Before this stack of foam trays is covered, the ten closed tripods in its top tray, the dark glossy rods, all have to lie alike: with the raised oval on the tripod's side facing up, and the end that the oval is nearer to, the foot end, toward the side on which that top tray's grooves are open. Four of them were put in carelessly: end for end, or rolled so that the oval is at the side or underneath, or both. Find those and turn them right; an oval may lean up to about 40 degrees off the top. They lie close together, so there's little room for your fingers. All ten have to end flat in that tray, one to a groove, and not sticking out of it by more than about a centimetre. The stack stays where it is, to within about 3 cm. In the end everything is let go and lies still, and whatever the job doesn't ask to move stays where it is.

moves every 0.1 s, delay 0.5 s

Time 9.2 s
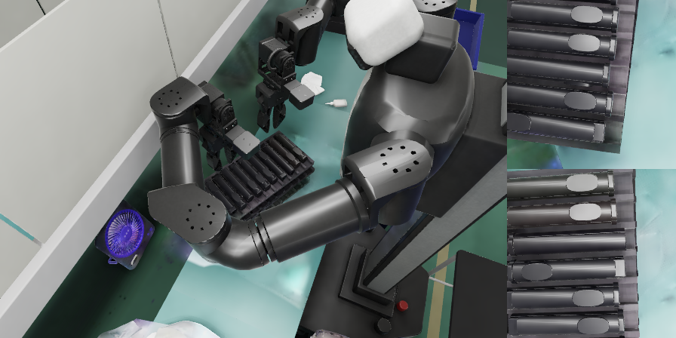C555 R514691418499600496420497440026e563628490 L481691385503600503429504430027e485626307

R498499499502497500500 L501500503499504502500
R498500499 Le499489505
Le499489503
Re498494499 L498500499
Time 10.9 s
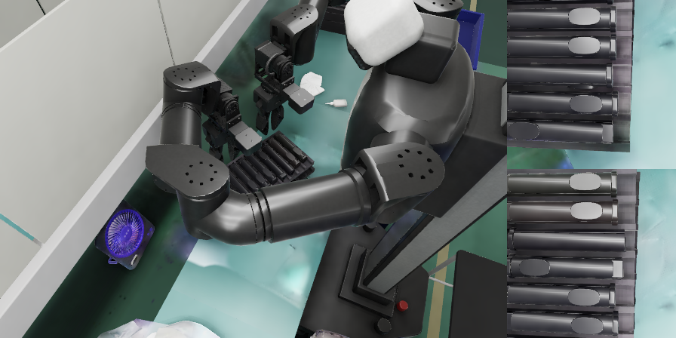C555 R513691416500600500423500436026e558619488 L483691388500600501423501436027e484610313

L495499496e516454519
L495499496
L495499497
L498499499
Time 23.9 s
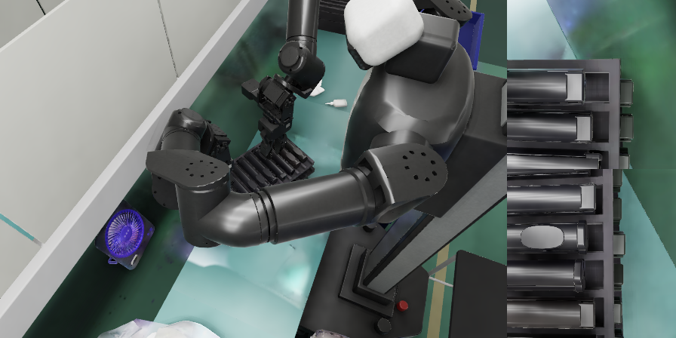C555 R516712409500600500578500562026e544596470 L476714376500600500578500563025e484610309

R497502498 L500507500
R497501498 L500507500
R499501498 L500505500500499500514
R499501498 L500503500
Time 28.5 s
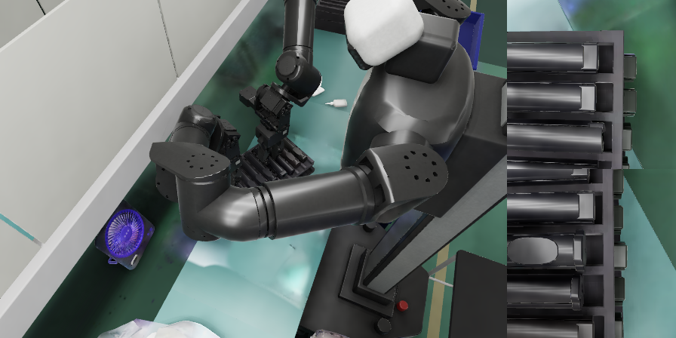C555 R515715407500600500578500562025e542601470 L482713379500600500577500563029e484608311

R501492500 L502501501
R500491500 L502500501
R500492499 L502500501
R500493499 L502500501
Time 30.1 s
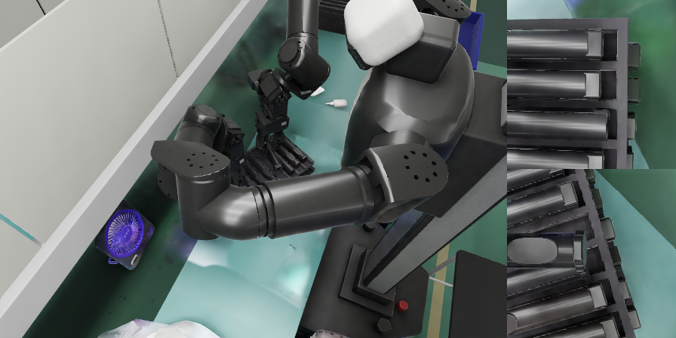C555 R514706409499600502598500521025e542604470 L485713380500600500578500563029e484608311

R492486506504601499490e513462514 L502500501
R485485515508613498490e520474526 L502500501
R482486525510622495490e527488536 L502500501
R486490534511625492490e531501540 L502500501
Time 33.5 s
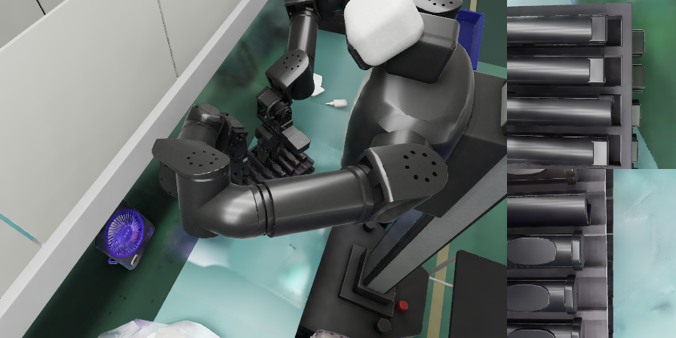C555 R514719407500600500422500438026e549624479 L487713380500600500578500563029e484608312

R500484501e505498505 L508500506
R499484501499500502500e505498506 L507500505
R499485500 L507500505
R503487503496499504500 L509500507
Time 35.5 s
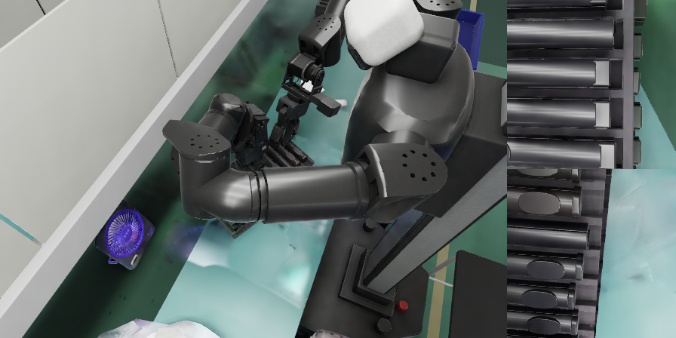C555 R522705413478593471432464436041e585621500 L500713391501600500578500563029e483609321

R507497507495499504500 L508500506
R505497508495500504500 L508500506
R507493506492498507500 L509500507
R505497508495500504500 L508500505
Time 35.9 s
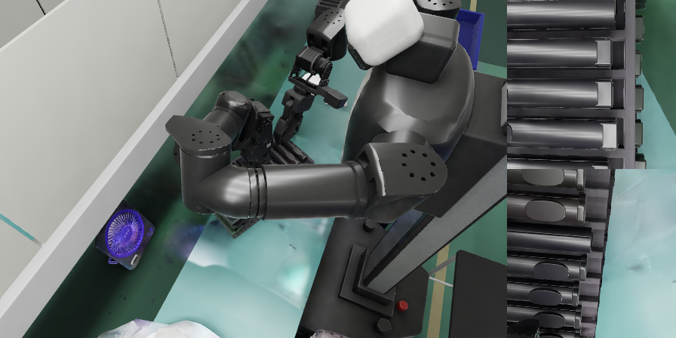C555 R523703415471589464437454438041e596622502 L503713393500600500578500563029e483610323

R506497508495499504500 L507500505
R508493506493497507500 L509500507e500509505
R505498509496500504500 L508500506e500509503
R505497508495500504500 L509501507
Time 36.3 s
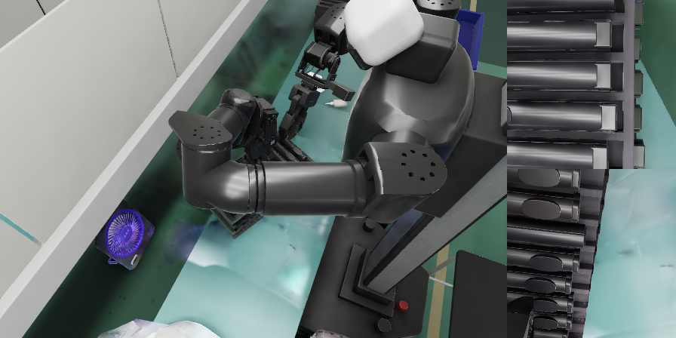C555 R526700416465582454444442441041e608621502 L506713395500600500578500563029e483610326

R508494506492498507500 L509500508
R505498508495499504500 L507500506
R505498507495499504500 L507500505
R506494506493498506500 L508500506
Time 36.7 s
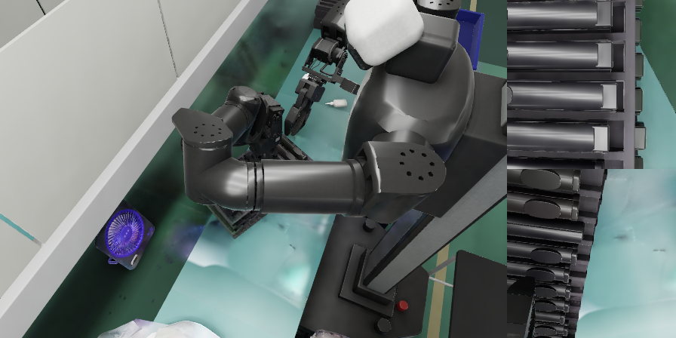C555 R529698419461575446450434445041e620620501 L509713398500600500578500563029e483612328

R506497508495499504500 L508500506e500510503
R505497507496499504500 L507500505e500511503
R505496506495499505500 L507500506
R506497507494499504500 L507500507
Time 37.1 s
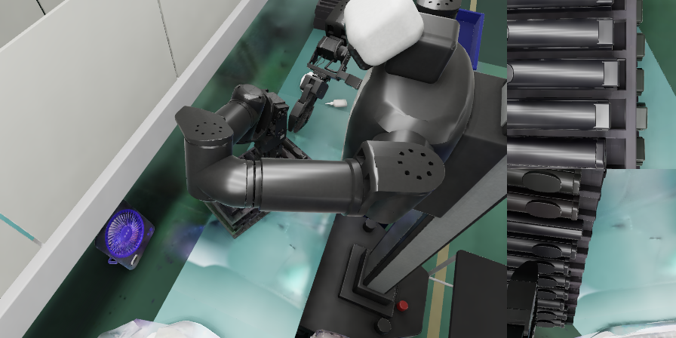C555 R531696420457566439457425450041e627620499 L512713400500600500578500563029e484613330

R504499505496499502500 L505500504
R503500504497500502500 L504500503
R503498503497499504500 L504500504
R504499504496499503500 L505500504
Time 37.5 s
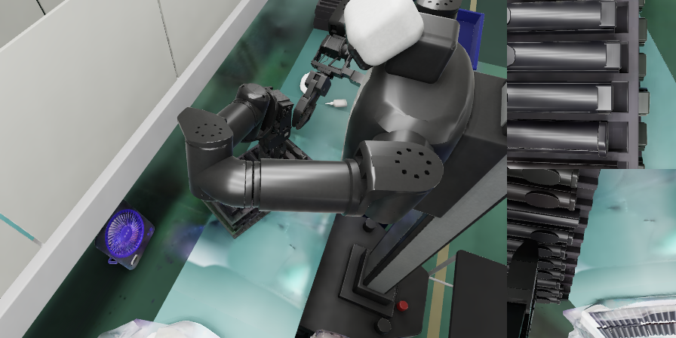C555 R533693422454557432464418455041e631619497 L515713402500600500578500563029e484616332

R503499504496499503500 L505500504e501508502
R503499503497499502500 L504500503e500509501
R503500502498499502500 L504500504
R502500502498500502500 L502500504
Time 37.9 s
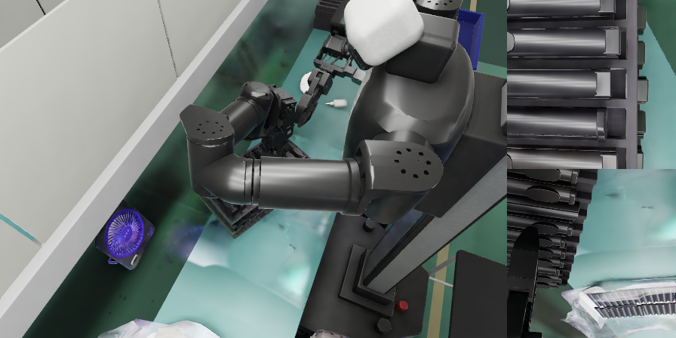C555 R535692424452551428469414460041e633619497 L517713404500600500578500563029e484617334

R502500501497500502500 L502500504
R502500501497499502500 L503500503
R502500501497499502500 L503500503
R502500501497499502500 L503500503
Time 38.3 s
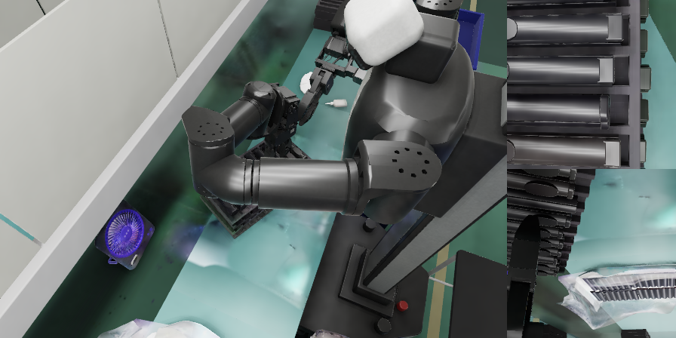C555 R536691425451544425474410464041e634619496 L520713405501600500578500563029e484619336

R503501501498499502500 L503500503
R502500501498499502500 L503500503500499501500
R502500501497499502500 L503500503
R502500501497499502500 L504500502
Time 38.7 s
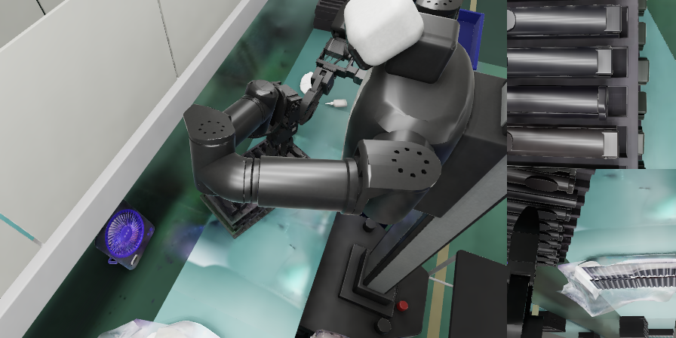C555 R536690425450539423478408468041e634619496 L521713407500600500578500563029e485619337

R502501500 L503500502e500506500
Le500506499
hold
L498500500
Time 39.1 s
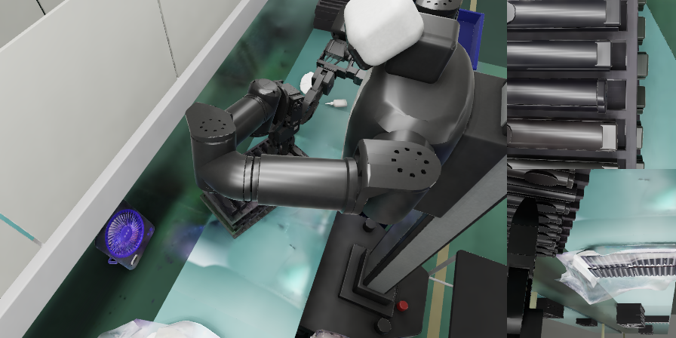C555 R537690426450535421481406470041e633619496 L522713408500600500577500563029e485619338

L498501500
hold
hold
hold
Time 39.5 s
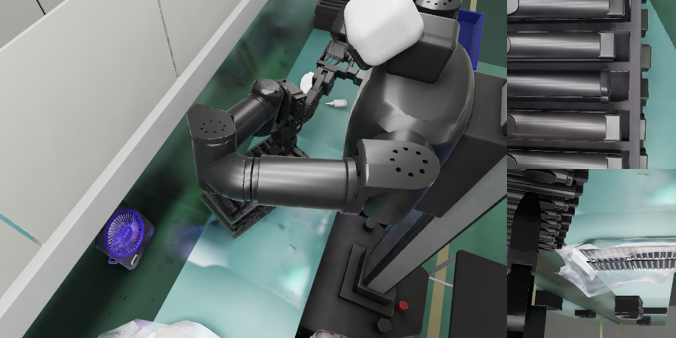C555 R537690426450533420482406472041e633619497 L524713408500600500577500563029e485621339

hold
L499506500
L498512500
L499510500
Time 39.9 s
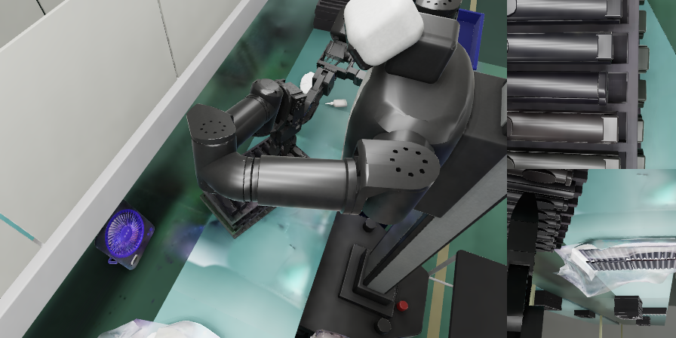C555 R537690426450533420482406472041e633620497 L523713408500600500577500563029e485621339

L500509500
L500510500
L501510499
L501507499
L500505499
L500504498
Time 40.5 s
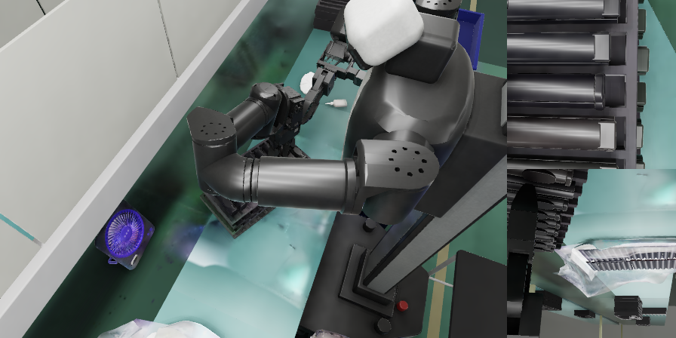C555 R537690426450533420482406472041e633620497 L522717409500600500577500563029e485623339

L500504498499500500484
L500503498499500500484
L499503498499500500488
L499503498500500500488
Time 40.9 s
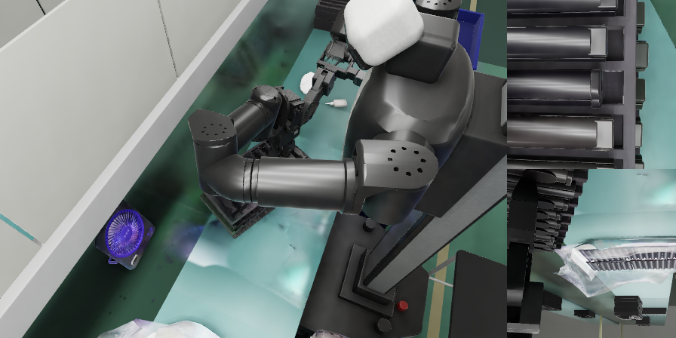C555 R537690426450533420482406472041e633620497 L523719409500600501577500563028e486624339

L499503498500500500488
L500503498
L500503498
R499500500 L499497498
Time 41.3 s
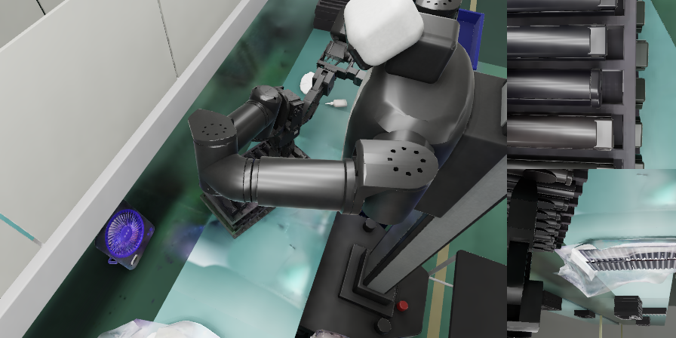C555 R537690426450533420482406472041e633620497 L523719409500600500578500563025e486624339

R499500499 L499491498
R498500499 L499486498
R498500499 L500483501
R498500498 L500483501
R498500498 L500484501
R498499498 L496486498
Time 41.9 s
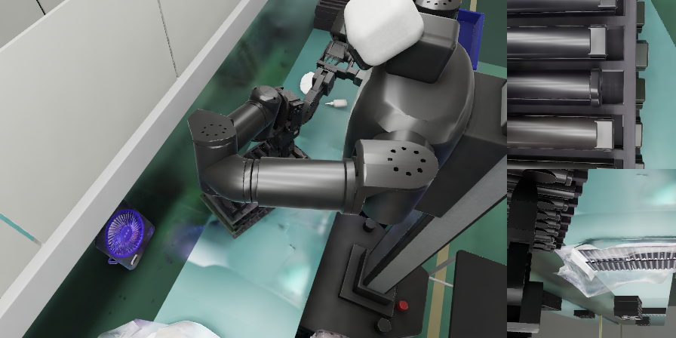C555 R537690426450533420482406472041e633620497 L522719409500600500578500563025e485624339

R498499498 L492488495
R498499498 L490489493
R498500499 L493491494
R498500499 L492493494
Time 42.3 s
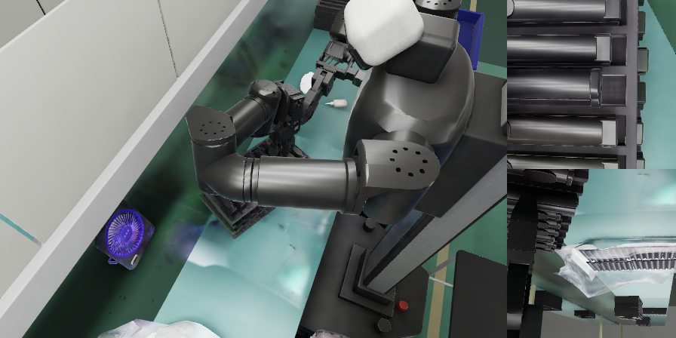C555 R537690425450533420482406472041e632620497 L522713408500600500577500563025e485621338

R497500499 L491494493
R497500498 L489494492
R498500498 L490494492
R498500498 L491494493
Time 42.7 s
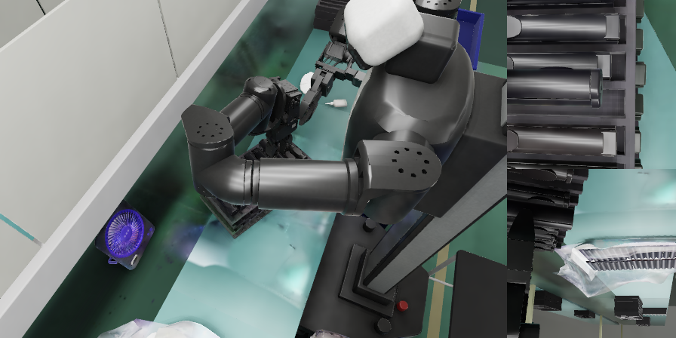C555 R536690425450533420482406472041e631620497 L519709406500600500577500563025e484618334

R498499498 L492495494e500490494
L493495495e500490495
R499499499 L493496494
R498500499 L496497495
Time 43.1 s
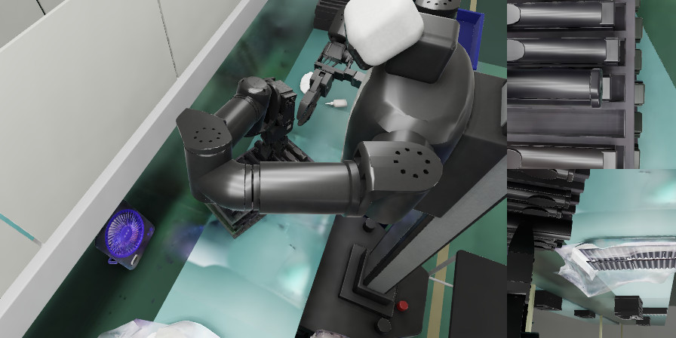C555 R535690424450533420482406472041e631620497 L516707403500600500578500563025e484616331

R497500498 L498498498500515500490
R497500498 L500499500500530500490
R497500497 L498499502500538501490
R497500497 L499498503500542501490
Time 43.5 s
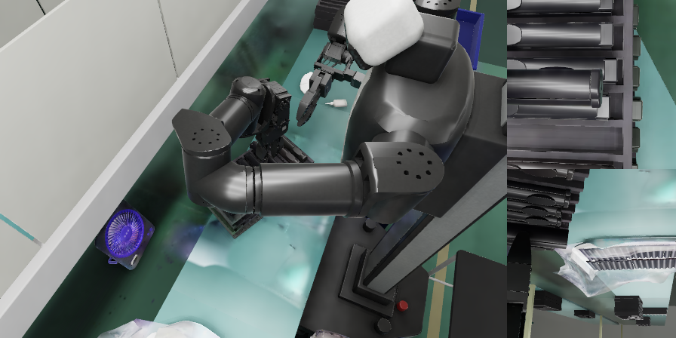C555 R535690424450533420482406472041e630620498 L513705401500600500578500563025e483614328

R497500497 L499498503500544500490e505497528
R497500497 L501498504500544499490e505505525
R497500497 L501497504500544500490
R497500497 L504497505501544499490
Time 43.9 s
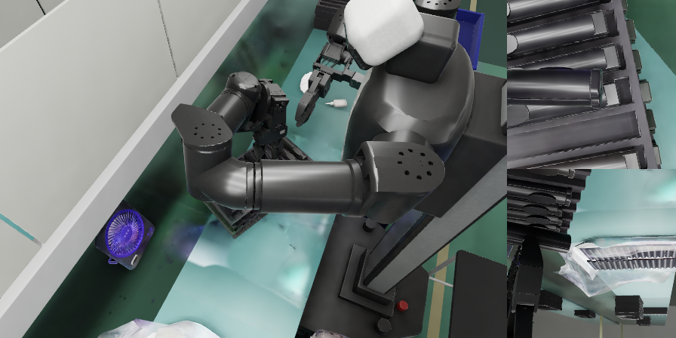C555 R534690423450533420482406472041e629620498 L512705399500600500595500531025e484612332

R497500497 L509497506502544498490e500476495
R497500497 L504495503501552500490e502440489
R497500497 L502494498500562501490e505426485
R497500497 L503493491497571501490e509425482
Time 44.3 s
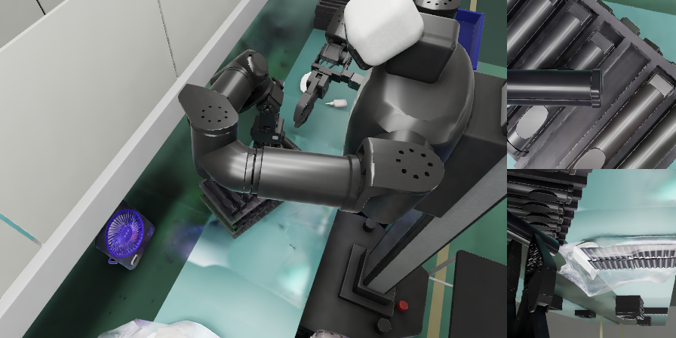C555 R532690422450533420482406472041e628620498 L509706398498600498594501467025e485612340

R498500497 L504494480494576503490e511433480
R498500498 L502497471492576505490e510447481
R497500498 L499500468491571505490e509462483
R497500498 L495502472493563505490e506477488
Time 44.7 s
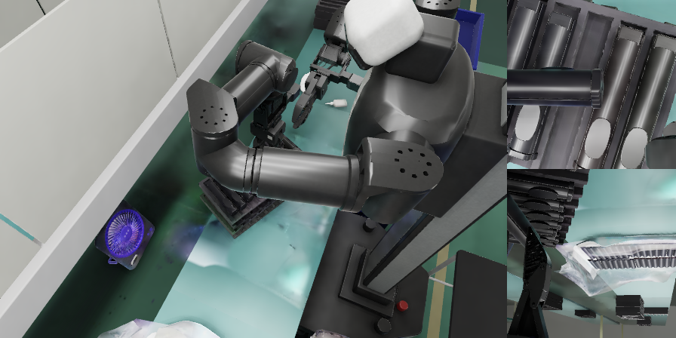C555 R531690421450533420482406472041e627621499 L511706404500600504579502439025e486610341

R497500498 L493502483496555504490
R497500498 L493502491498549502490
R498500498 L495501497499541501490
R498500498 L497500500499536500490
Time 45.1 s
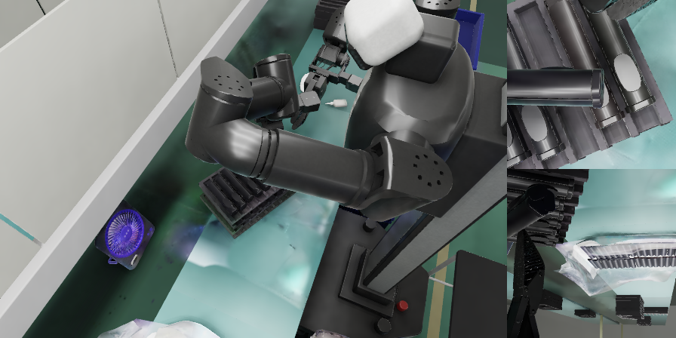C555 R530690420450533420482406472041e626621499 L513704405502600505514505401025e488593336

R499500498 L499499501500520500490e498506504
L499499503500505500490e497507498
L502500501
L502499501
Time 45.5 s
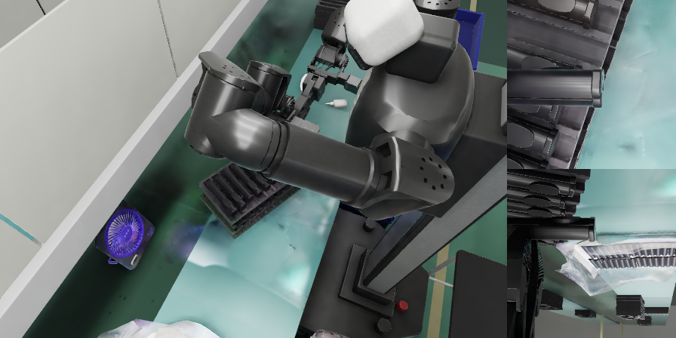C555 R529690420450533420482406472041e624621499 L512705399500600500435500424025e490588335

L502499500
L502499500
hold
hold
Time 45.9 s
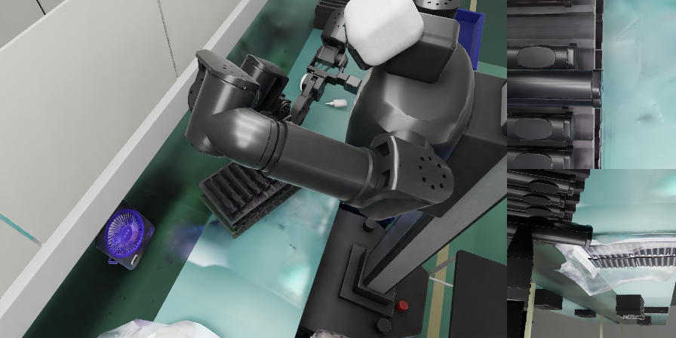C555 R529690419450533420482406472041e624621500 L511705400500600500423499437025e489589336

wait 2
R499500500 L501499502503499497490
R498500499 L501498503506498495490
R498501499 L501496505511496491490
R498501499 L503495506514495488490
R498500499 L502495506514495487490
R498500499 L502495506514495487490
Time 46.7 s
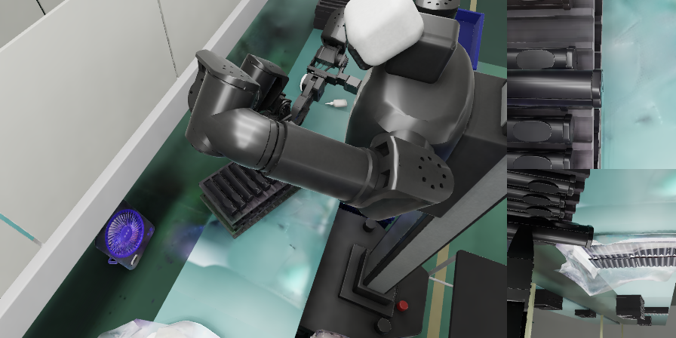C555 R529690419450533420482406472041e624621500 L512705400501600500422501437025e489590335

R498500499 L501495507515495487490
L501495507515495487490
R499500499 L501495507514495487490
L501495507514495487490
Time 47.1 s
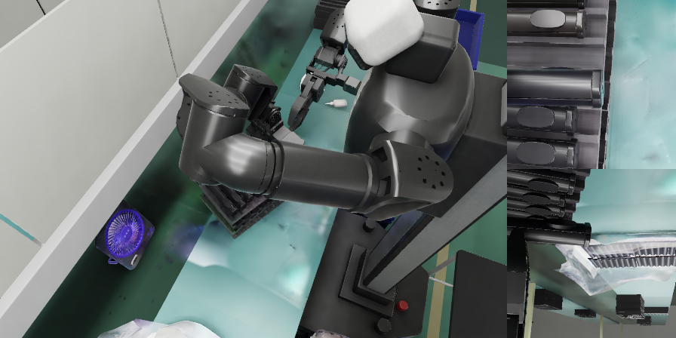C555 R528690418450533420482406472041e623621500 L513703403514598517427522435025e487593324

R499500500 L500498503508496492490
R499500500 L500498502507496493490
R499500500 L501496505510497491490
L500498504509497492490
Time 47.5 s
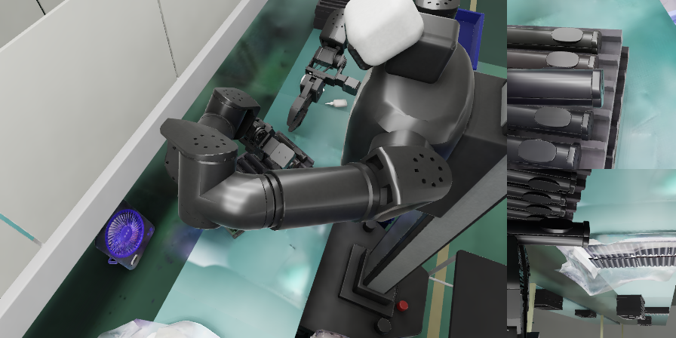C555 R528690418450533420482406472041e622621500 L514700406530587538438548439025e486600311

R499500500 L499499504508497493490
L500497505508497493490
R499500500 L500498503508497493490
L500499502506498494490
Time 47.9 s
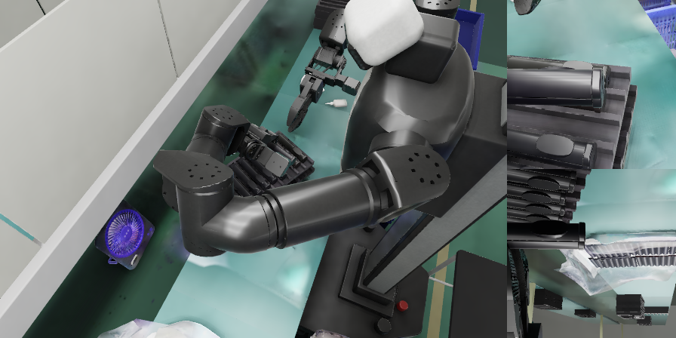C555 R527690418450533420482406472041e622621500 L515698408540574554450567445025e486606303

R499500499 L500499502506498494490
L500498504507497494490
L500499503507497494490
L500498503507497494490
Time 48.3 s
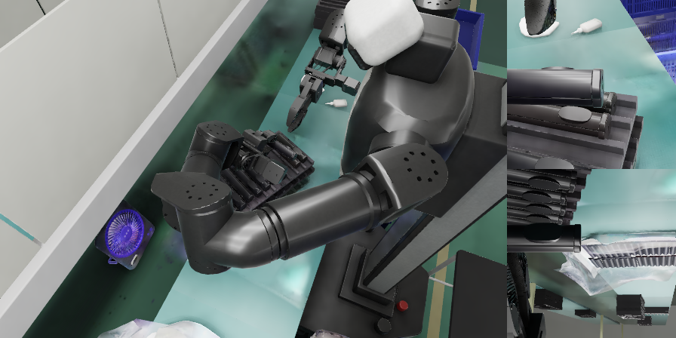C555 R527690418450533420482406472041e622621500 L516696410545563563459577452025e487611299

L499498504507497494490
L499498504507498494490
L499499504507498494490
L500499503507497494490
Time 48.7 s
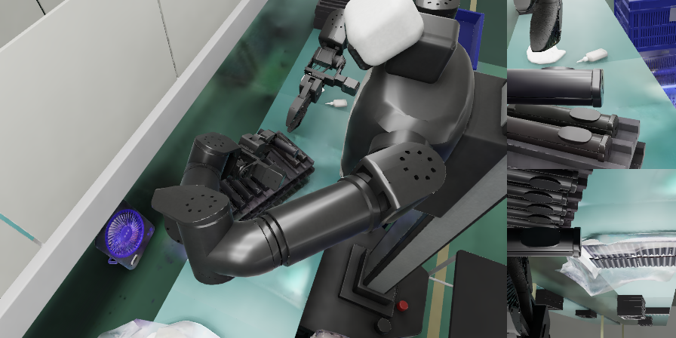C555 R527690418450533420482406472041e622621500 L516695411547554569466584458025e487614297

L501500502505498495490
L500500502504498495490
L499500502503499498490
hold
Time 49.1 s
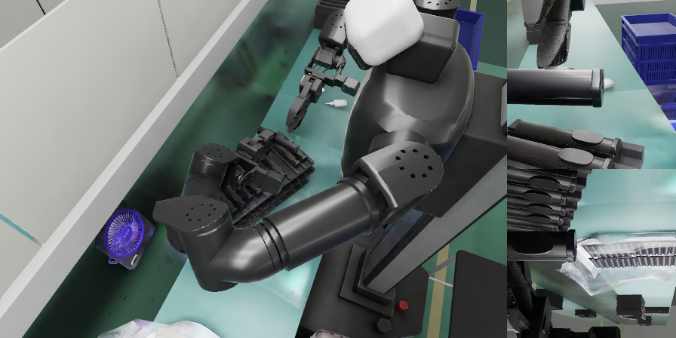C555 R527690418450533420482406472041e622621500 L516694413549542576475591466025e488618295

hold
hold
hold
R496503496
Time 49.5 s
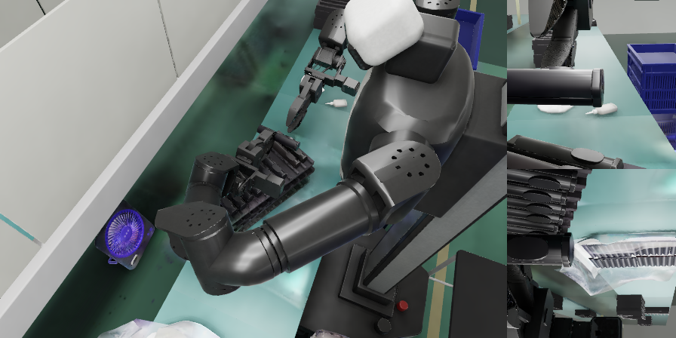C555 R527690418450533420482406472041e621621500 L517693414550533580483595472025e488622295

R493506492
R494508489
R496506492
R496505491
R494505489
R497504491
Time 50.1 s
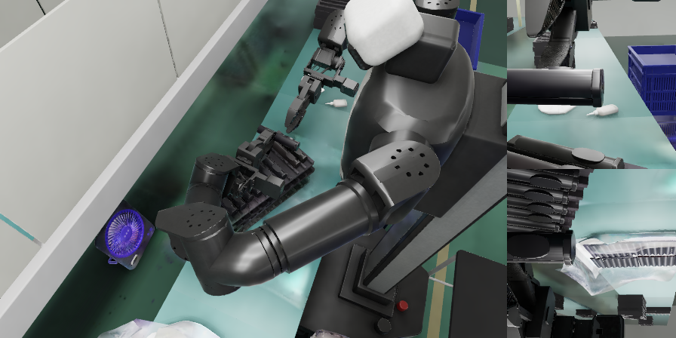C555 R526690417450533420483406472041e620622501 L516693414550533580483595473025e488622295

R499503494
R498503495
R499502496500499500471
R500501498500499500471
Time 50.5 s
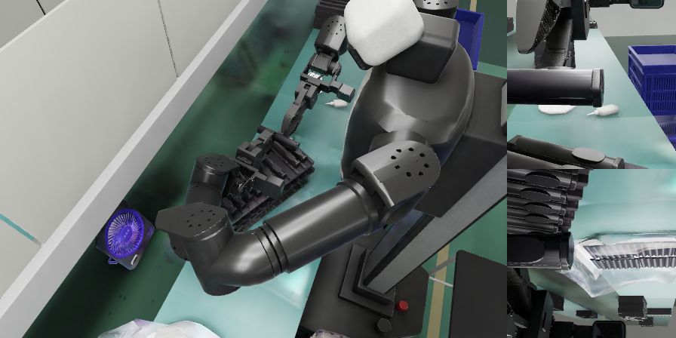C555 R523693413450533420482406472041e615623501 L516693414550532580483595473025e488622295

R500500500500500500478
R499499500500500501487
R499500500500500501487
R500500500500500500487
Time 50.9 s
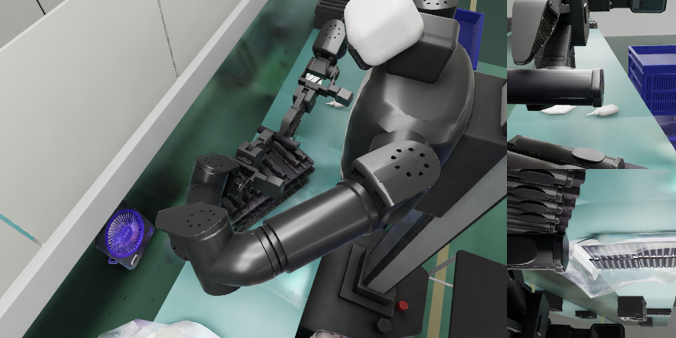C555 R522694410450533420482406472038e613624502 L516693414550532580483595473025e488622295

L501500499499500499517
L500499499499500499517
L497498494500500500514
R500500500501501499490 L494497490500500500506
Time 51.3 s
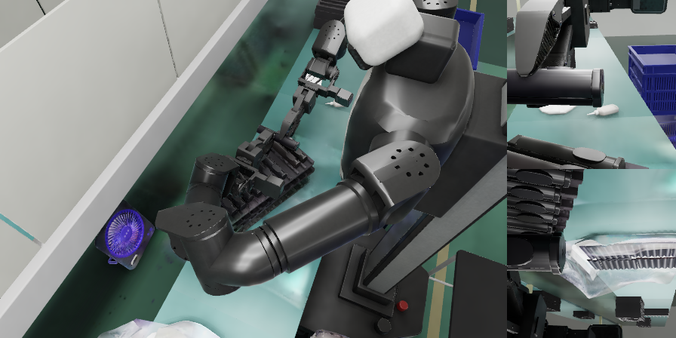C555 R522694410450533420483406472026e612624502 L516693414550533580482595473025e488622295

R500504500506502495490 L492497488
R499506500510504491490 L491497488
R498502499507503494490 L493498491
R499502498509502493490 L493499492498500501500
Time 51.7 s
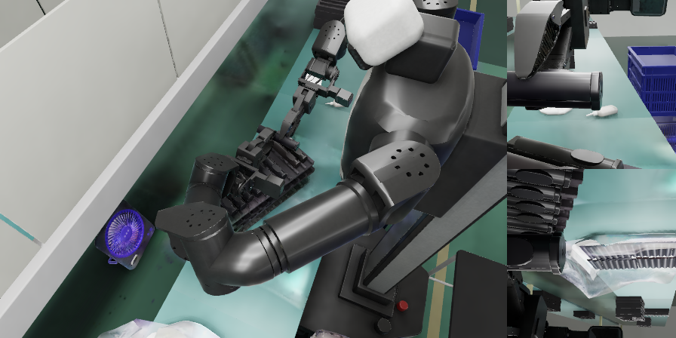C555 R522694410450533420483406472026e612624502 L516693413550532580483595473039e489622294

R500508501513504489490 L492500490
R500504497514504488490 L490500490498499501500
R500506497514504488490 L491501490
R500505496514503488490 L493501491498500501500
